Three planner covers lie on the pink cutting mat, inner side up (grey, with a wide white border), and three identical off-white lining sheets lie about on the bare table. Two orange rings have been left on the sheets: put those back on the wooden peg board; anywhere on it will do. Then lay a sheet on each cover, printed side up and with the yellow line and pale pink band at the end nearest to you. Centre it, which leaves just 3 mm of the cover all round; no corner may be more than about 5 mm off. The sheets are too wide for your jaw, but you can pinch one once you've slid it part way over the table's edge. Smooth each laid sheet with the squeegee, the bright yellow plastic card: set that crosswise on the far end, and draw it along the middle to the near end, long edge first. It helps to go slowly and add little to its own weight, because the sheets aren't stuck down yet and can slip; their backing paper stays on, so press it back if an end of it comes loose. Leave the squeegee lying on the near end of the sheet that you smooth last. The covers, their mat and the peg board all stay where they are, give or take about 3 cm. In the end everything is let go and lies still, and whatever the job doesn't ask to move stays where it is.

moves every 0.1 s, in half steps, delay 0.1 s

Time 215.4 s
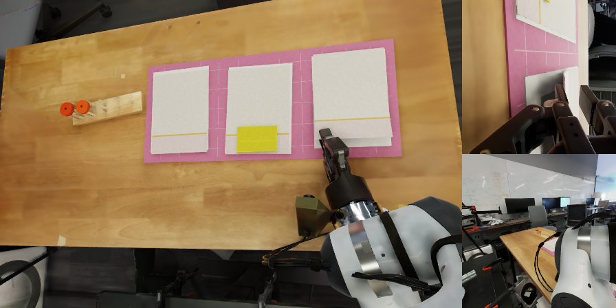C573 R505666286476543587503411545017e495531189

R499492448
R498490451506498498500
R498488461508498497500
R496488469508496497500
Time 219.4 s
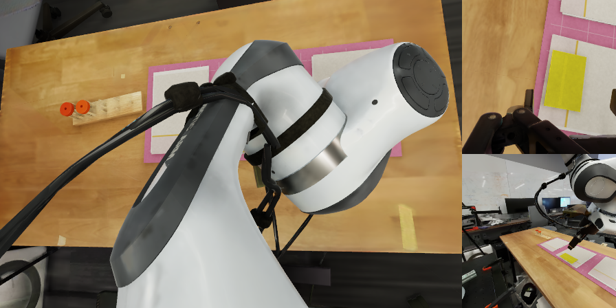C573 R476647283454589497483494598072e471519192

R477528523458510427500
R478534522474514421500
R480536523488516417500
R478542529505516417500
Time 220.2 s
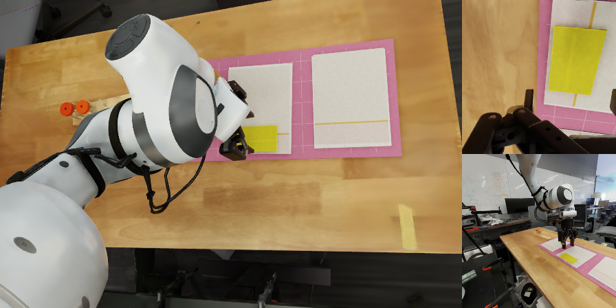C573 R466660288532594491500509600072e447523202

R493556512523506466500
R502554513516506480500
R507550514512504489500
R508538516510504493500
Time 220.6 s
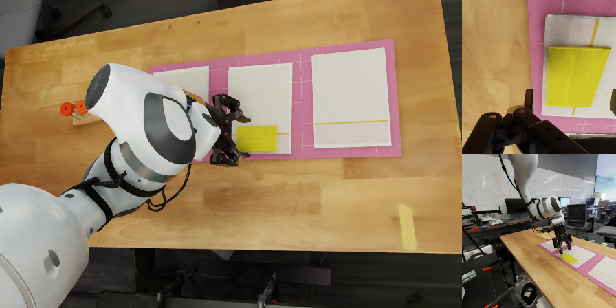C573 R465668287541591495502504600072e442526205

R507526517508502494500
R502512518507502496500
R499504520507502496500
R497498521507502496500
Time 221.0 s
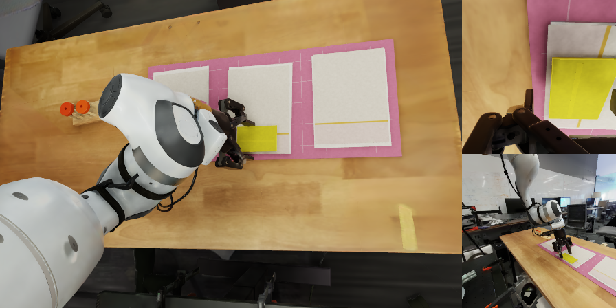C573 R466672286541591495503504600072e441528207

R498496523507500496500
R497496521507500496500
R499498520507500496500
R499498517505502497500
R499500513
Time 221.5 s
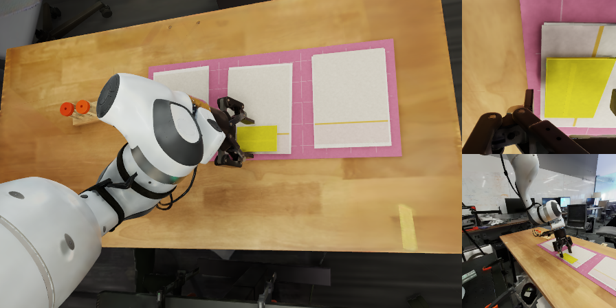C573 R466671288542591497503502600072e440528207

R500502507
hold
hold
hold
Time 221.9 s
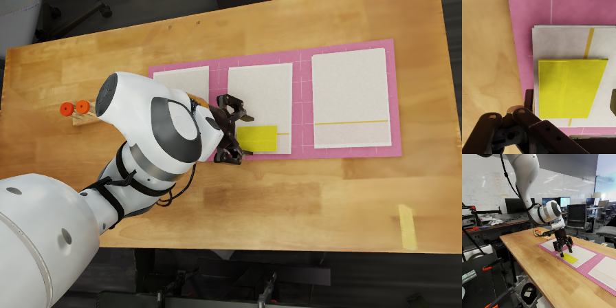C573 R466671289543590498504501600072e439529208

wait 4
R499500498
R499504498
R501508497
R501510497500498500500
R501514497
R501512497
R501510497
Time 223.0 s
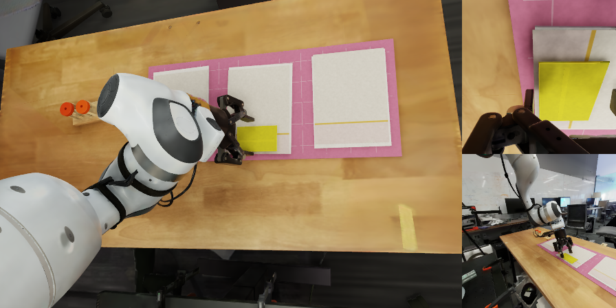C573 R466673289543590498503501600072e439529208

R502506499
R502504499
hold
hold
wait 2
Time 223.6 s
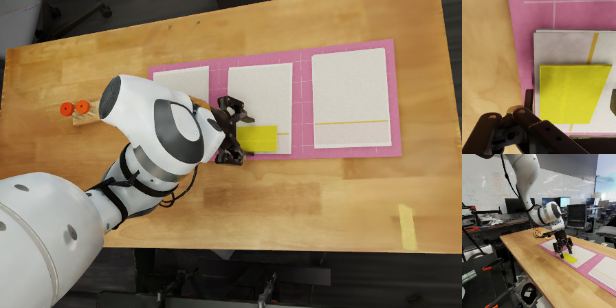C573 R466673289543590498503501600072e439530209

hold
hold
hold
hold
hold
R499500498
hold
R497500499500498500500
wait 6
R501500497500500500460
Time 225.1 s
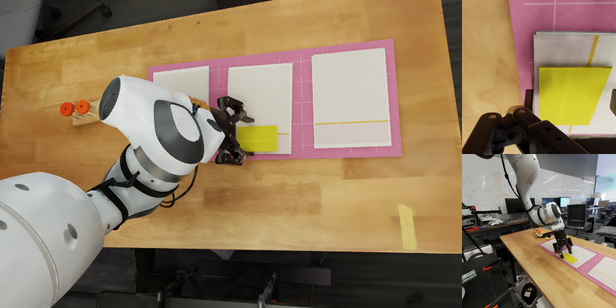C573 R466674289543590499502501600071e439530209

R499500498500500500460
R499500498500500500460
R500500500500500500460
R500500500500500500460
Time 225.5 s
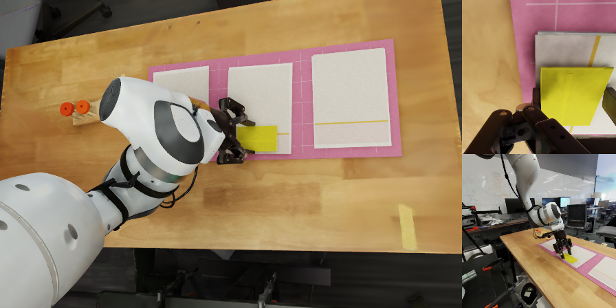C573 R466674289543590499502501600060e439530209

R500500500501500502460
R500500500501500502460
hold
hold
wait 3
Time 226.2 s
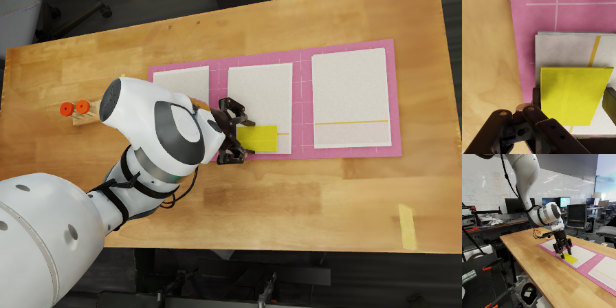C573 R466674289542591499502500600060e439530209

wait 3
R500494500
R503490501
R520474516
R538460528
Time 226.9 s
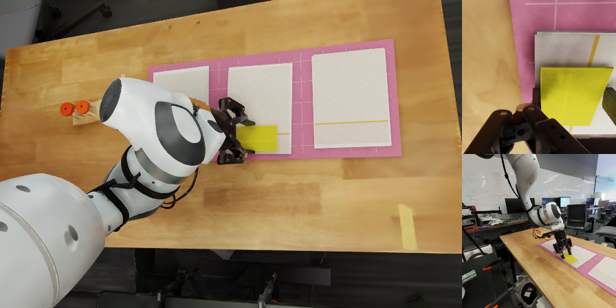C573 R466673289542591499502500600060e440530208

R573446552
R599436573
R620444583
R627456586493500500490
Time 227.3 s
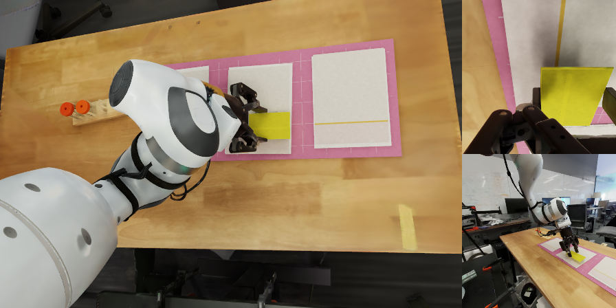C573 R479665298542591502502497600060e445529209

R624478585493500500490
R618498587493498500490
R616512586493498500490
R614518587491498501490
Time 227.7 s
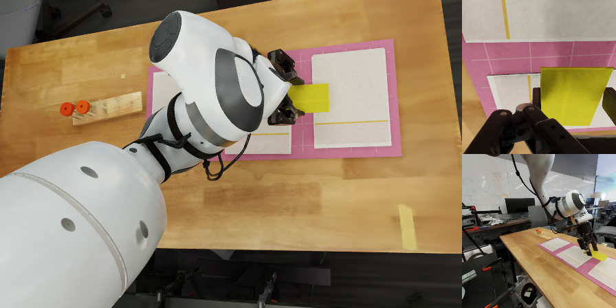C573 R499660309543590503502496600060e452534212

R604520587491498501490
R594522586492498503490
R565528579492498503490
R540536574493498504490
